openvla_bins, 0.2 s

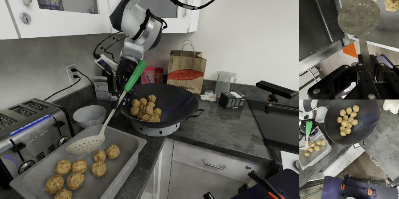R -106 22 464, -19 89 -42, 48 45 75, 17. Camera 492, 1 -89 -46

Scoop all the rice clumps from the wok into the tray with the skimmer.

150 99 135 152 128 125 0
